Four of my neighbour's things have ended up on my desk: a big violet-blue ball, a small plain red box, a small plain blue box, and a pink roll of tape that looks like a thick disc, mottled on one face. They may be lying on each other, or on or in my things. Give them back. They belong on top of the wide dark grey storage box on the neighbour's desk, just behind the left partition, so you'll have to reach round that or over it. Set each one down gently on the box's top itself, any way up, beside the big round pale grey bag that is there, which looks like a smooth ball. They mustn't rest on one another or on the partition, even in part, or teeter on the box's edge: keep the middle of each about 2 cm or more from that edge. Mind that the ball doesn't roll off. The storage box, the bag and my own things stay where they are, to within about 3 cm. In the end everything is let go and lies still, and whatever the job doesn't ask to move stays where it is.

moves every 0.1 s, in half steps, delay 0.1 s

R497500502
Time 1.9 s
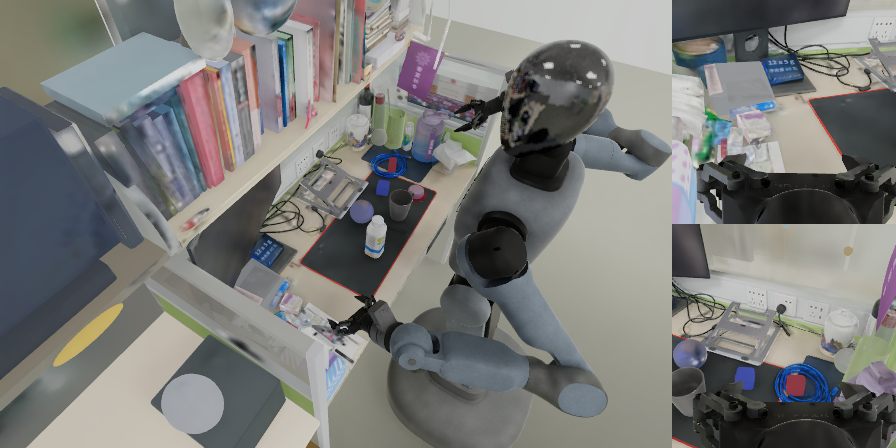C549 R603721555420558517520499598103e719693472 L499763394449557564576495565103e627726327

R494500501
R496500500e507474503
Re506472501
hold
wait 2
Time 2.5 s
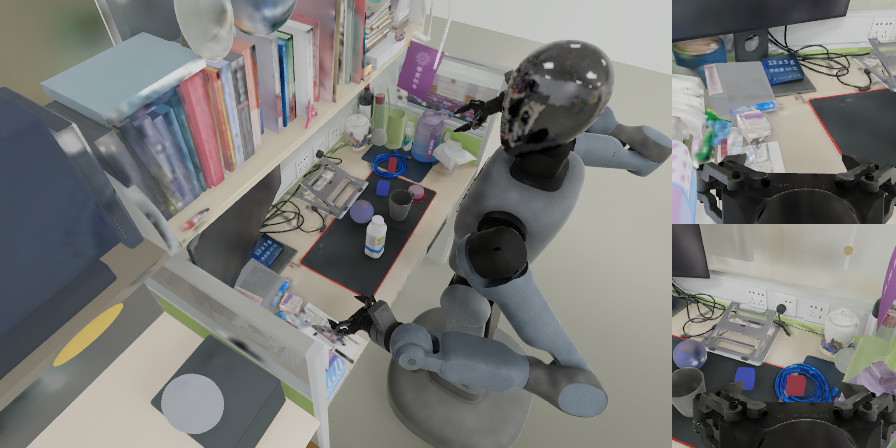C549 R603721555420558517520499598103e720690473 L499763394449557564576495565103e626725325

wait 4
R493510500499498506500 L499496503497506502500
R487520498498494513500 L497494507493510507500
R491528501495494515500e503488501 L496492505491510508500e475470447
R493528500497496514500e503486501 L500492507491512505500e470462439
R493532497496498512500 L502496508491514505500
R491530494496498512500 L498494508493512507500
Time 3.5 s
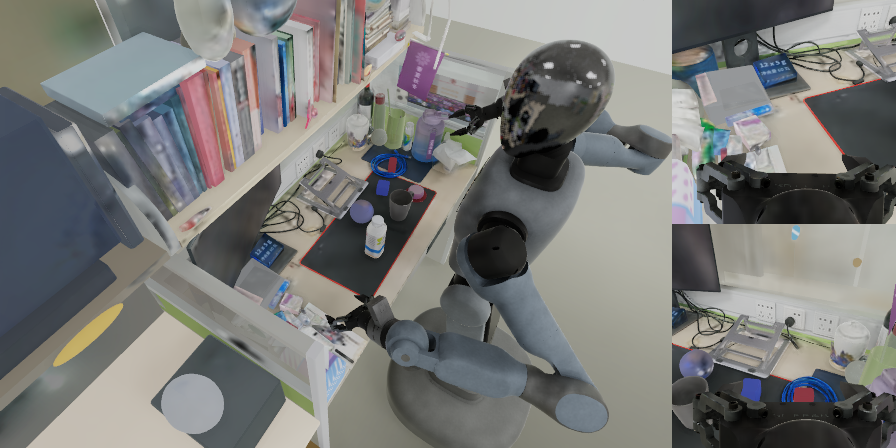C549 R599726554413548511514502599103e720690473 L498761396452558565582504557103e621721316

R492528498496498512500 L497494507491510505500
R491528496496496512500 L499492506491510505500e470476462
R491528494496496509500 L497490507493512507500e469472460
R493528493499496506500 L499494506493512507500
R492528491499494506500 L497494507491512505500
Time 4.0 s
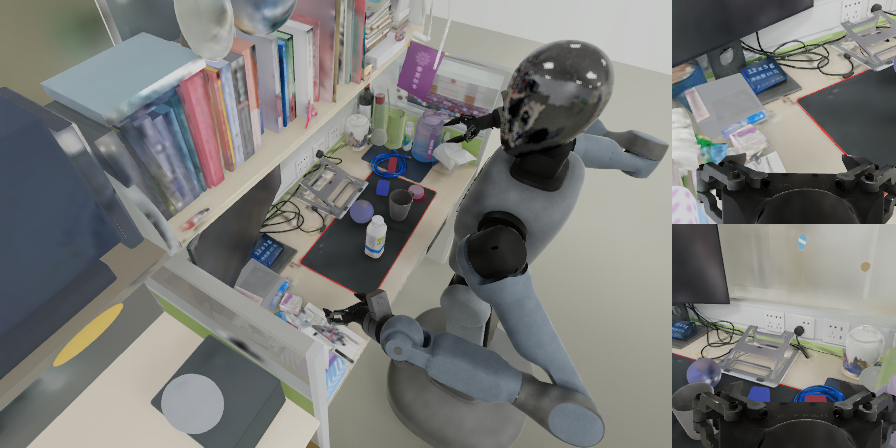C549 R596733552408539507510505599103e719694474 L498759398455560566587513548103e614717309

R491528489498494504500 L499492506491512505500
R492528491498496504500 L496490505493512507500
R493526488499494503495 L496492505493512507500e469476472
R494528487498492501495 L496492505491510508500e467472469
R493528488500492500500 L498494504490510506500
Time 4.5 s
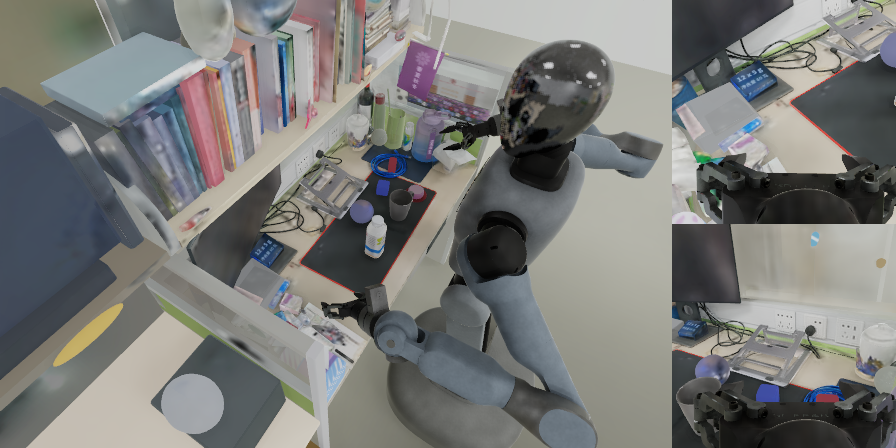C549 R594739549407536501504507600100e718696476 L497757399458563566590521537103e607713303

R495528489500494500500 L498492508491512505500
R494526487500494500500 L497492507493512507500
R494528487500492500500 L496492505493512507500
R493528485502492499500 L496492505493512507500
R495528489502494499500 L496492505493510507500e467476480
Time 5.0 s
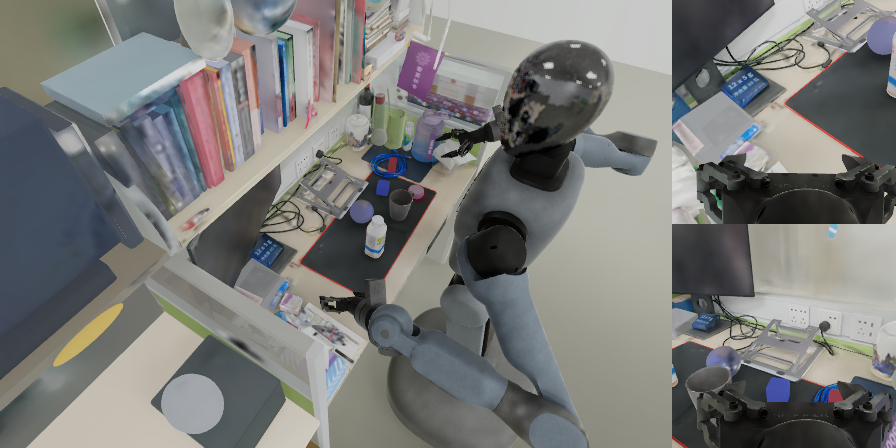C549 R592745546407537496497505600099e717697480 L496755401462565565592529525103e600709299

R494526487502492499500 L496494505491510505500e466474479
R495528489502492499500 L499494506491512505500
R494528487502494499500 L498492504493512507500
R496530486502494496500 L496492505493510507500
R497528488502494496500 L496494505490510506500
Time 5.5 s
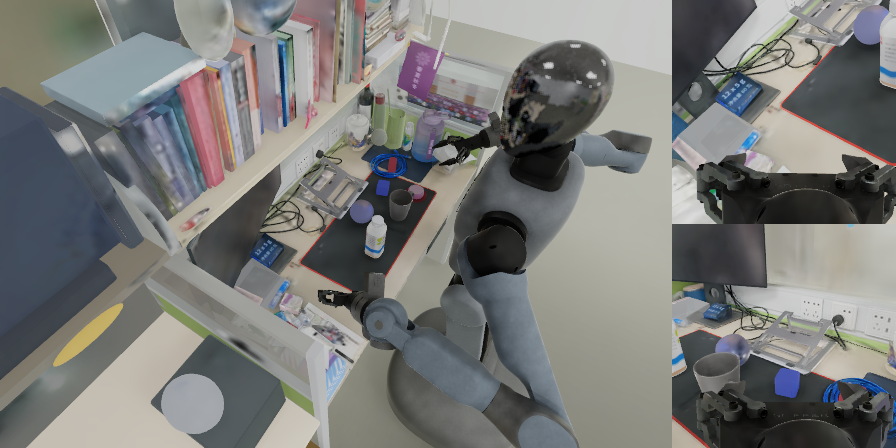C549 R590752542408538491491503600099e716698483 L495753403464568564592535514103e592705295

R497526488502494496500 L497494507490512506500
R497528488502494496500 L497492507493512507500
R500528488503494493500 L496492505493512507500
R502530492502494492500 L496494505493510507500e472476489
R504530491504494491500 L496494505493510507500e470476490
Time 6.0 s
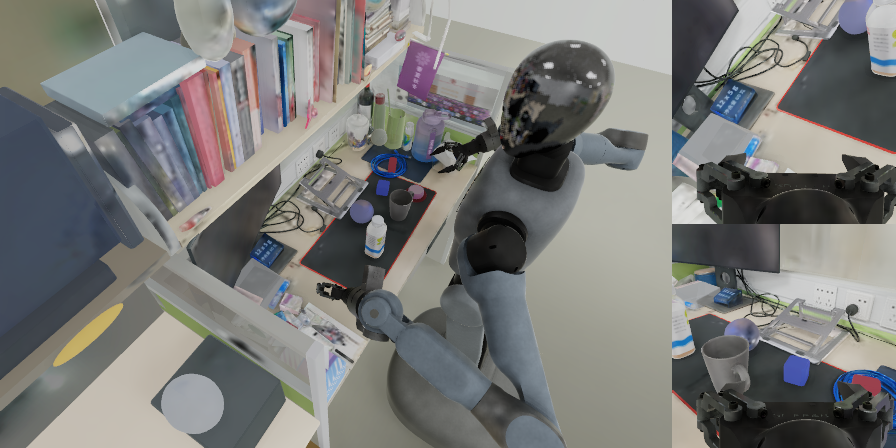C549 R590758539410542486485501599099e715697486 L494751404466571562591542502103e585701293

R504532491503496489500 L498494504491512505500
R503528489501496490500 L498494504491512505500
R504528491503496489500 L496492505491514508500
R507530493503496486500 L494492506487516510500
R507528493502496487500 L493492507487516510500
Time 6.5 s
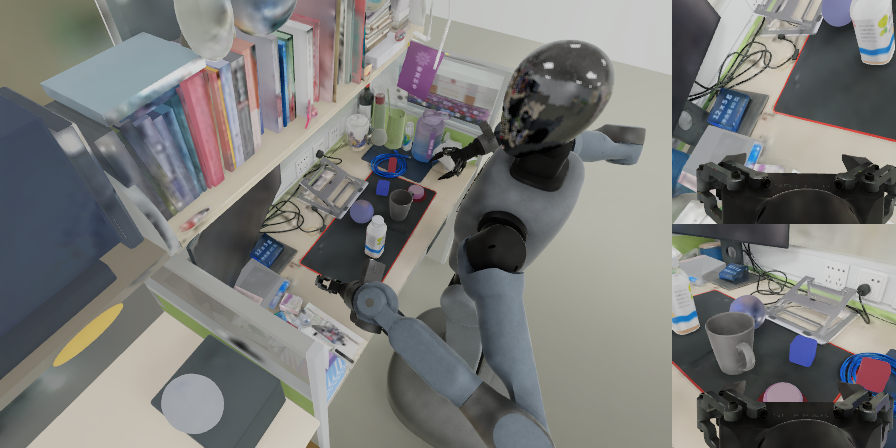C549 R591765538416552485482499598099e715695489 L494750406469574560587547487103e576696291

R509526495502498487500 L494490509484522512500
R510526496502498487500 L491488508481528514500
R508520498501498490500 L490486511482530516500
R506518499502498492500 L487486510482528516500
R506518499500498493500 L487486510483530515500
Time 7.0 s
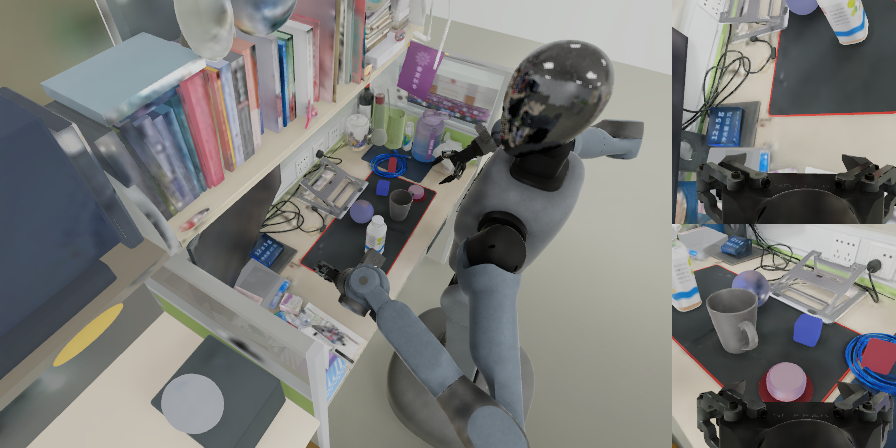C549 R593771538421560485480499598099e714693492 L492747409474580555574553459103e562690291

R506516499500498493500 L487486513485530514500
R508514502500500493500 L483486510485528514500
R508512502500500493500 L486484511485530514500
R506508501 L485484509485532514500
L483486510485532514500
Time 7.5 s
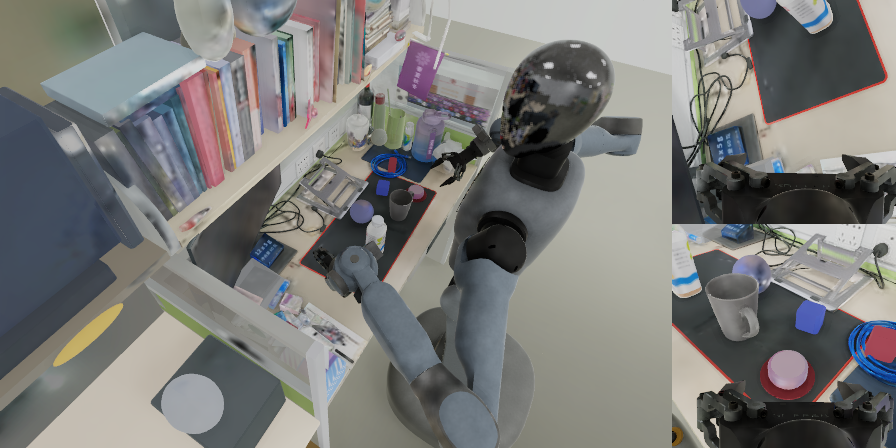C549 R594773538425564484479500598099e714692494 L490743412479584550551553432103e548683293

L481486511485530514500
L483486510485530514500
L485488509485530514500
L485488509485530514500
L485488509485530514500
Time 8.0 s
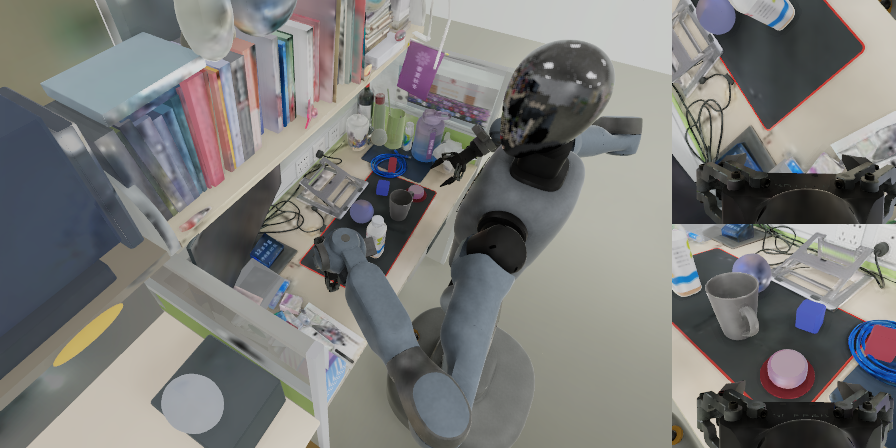C549 R594774538425564484479500598099e714691494 L487740415482588543521547414103e537676298

L482488509485530514500
L487488517490520511500
L491488524494510509500
L497488525495508508500
L498488527495508508500
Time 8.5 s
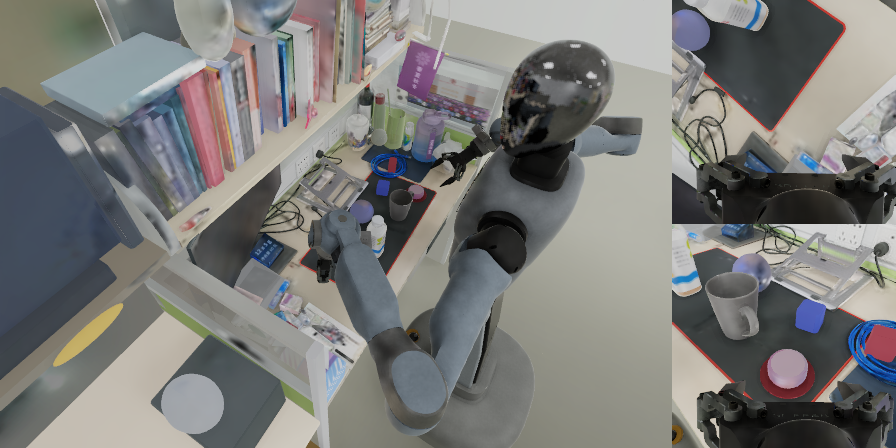C549 R594774538425564484479500598099e714691494 L485738419481590538502539408103e528671303

L497492518496506505500
L507494515499506506500
L515494517498506508500
L522492521496510509500
L524492520496510509500
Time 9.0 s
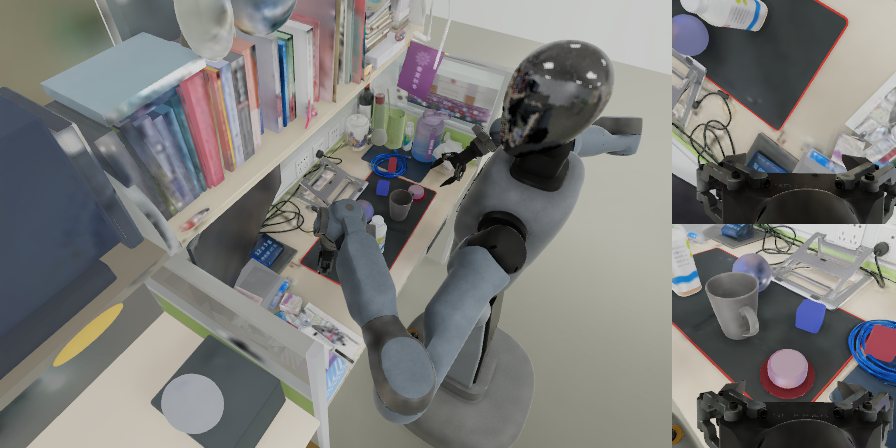C549 R594774538425564484479500598099e714691494 L487736424478590537494537407103e523667307

L520494518496508509500
L518500522497512507500
L514504527498514504500
L513506525498514501500
L512508523498514501500
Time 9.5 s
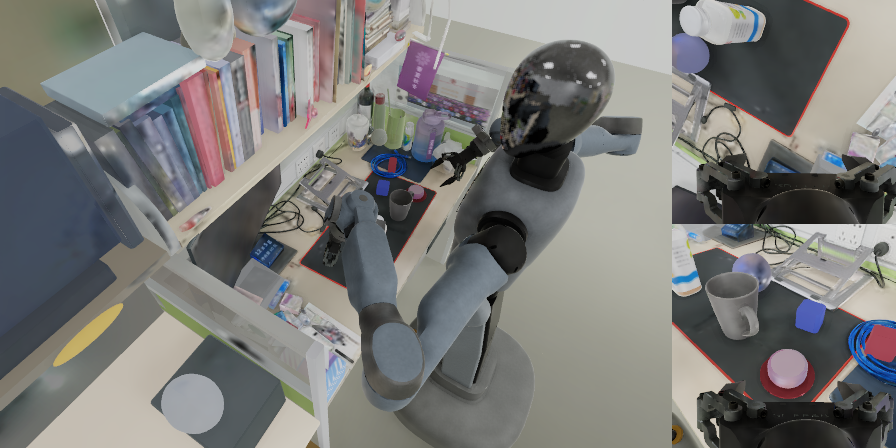C549 R594774538425564484479500598099e714691494 L491736430477590537482534408103e519663311

L509508523497514502500
L507510524497514499500
L502512527500512496500
L499512524500512496500
L500512523498512497500
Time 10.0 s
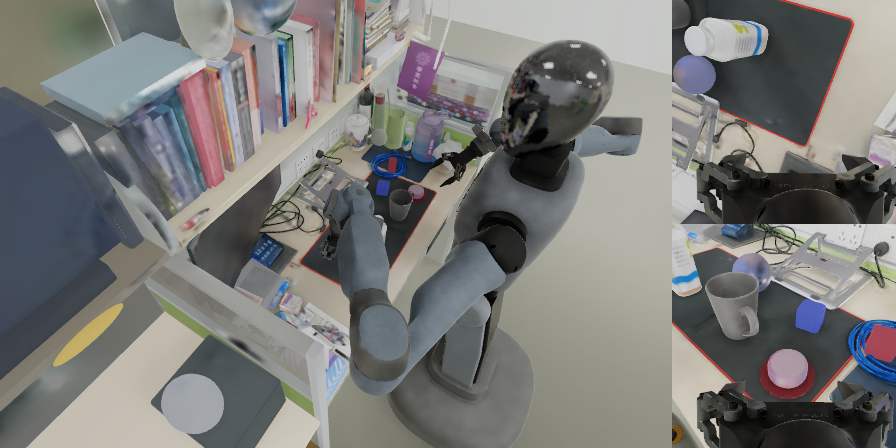C549 R594774538425564484479500598099e714691494 L493738437483590539471533410103e514660317

L500512523498510497500
L503512524500512496500
L503512524500512496500
L503512524498510497500
L503512524499512498500
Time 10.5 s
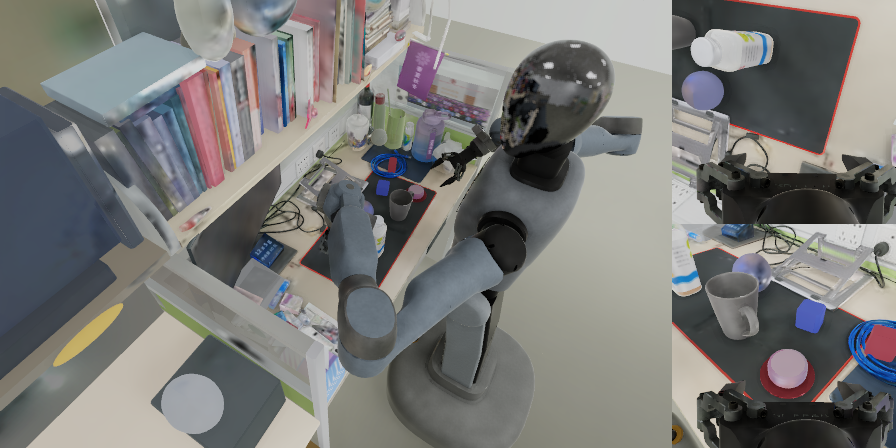C549 R594774538425564484479500598099e714691494 L494741444490591540462534414103e509657323

L503512524499512498500
L505512523499510498500
L507510524498512501500
L510510524498512501500
L511510526498512501500
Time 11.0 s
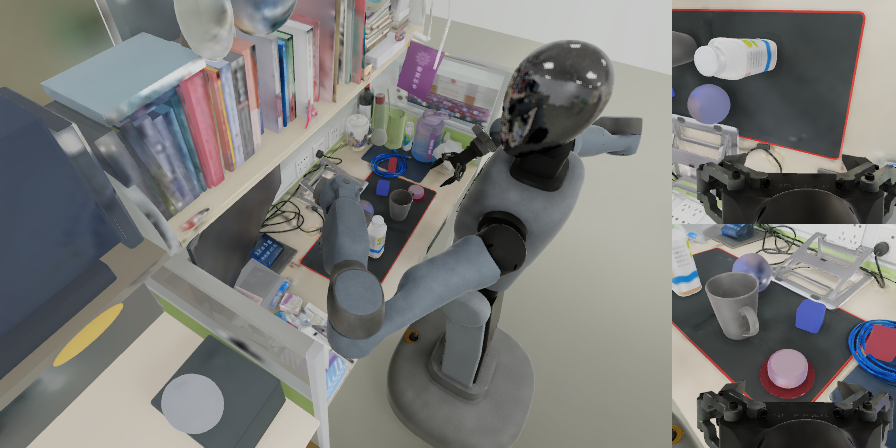C549 R594774538425564484479500598099e714691494 L497744450495592540453533418103e504655330

L507508524498512501500
L509508523499512503500
L510508524500512504500
L515510524499512503500
L513508525499512503500
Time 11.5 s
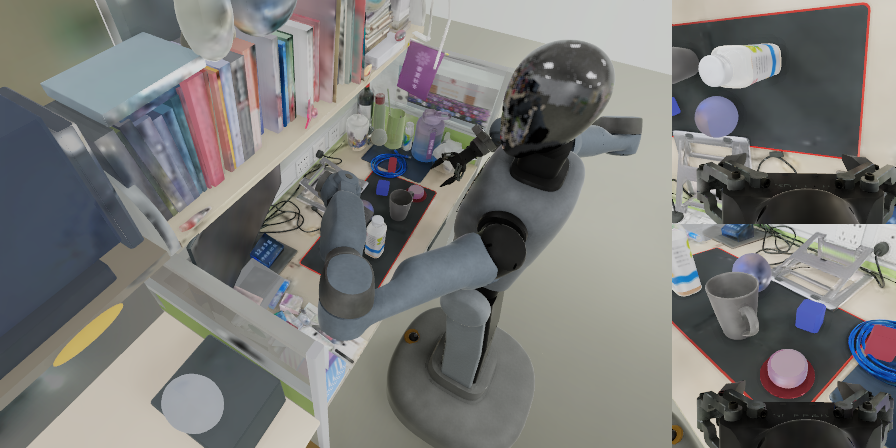C549 R594774538425564484479500598099e714691494 L500746456497592539443531424103e501654338

L510508524499512503500
L510508524499512503500
L510510524499512503500
L513510525500512504500
L512510523500512504500
